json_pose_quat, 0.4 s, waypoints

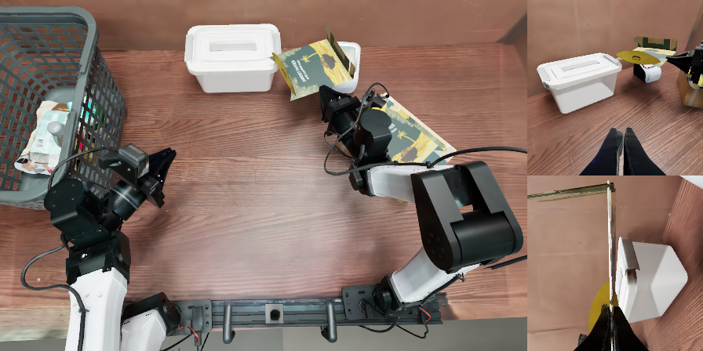R 476 -149 167, 93 34 -11, -10 -3 -99, 1. L 306 191 242, 77 -61 -15, -62 -79 4, 0. Camera 60 29 792, 33 -3 -94, -8 -100 0
{"right": {"position": [0.476, -0.149, 0.167], "rotation": [0.549, -0.608, 0.428, -0.381], "gripper": 0.001}, "left": {"position": [0.306, 0.191, 0.242], "rotation": [0.226, 0.722, -0.237, 0.610], "gripper": 0.000}}

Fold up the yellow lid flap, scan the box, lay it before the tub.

{"right": {"position": [0.525, -0.200, 0.162], "rotation": [0.469, -0.508, 0.531, -0.489], "gripper": 0.000}, "left": {"position": [0.306, 0.193, 0.245], "rotation": [0.219, 0.717, -0.240, 0.616]}}
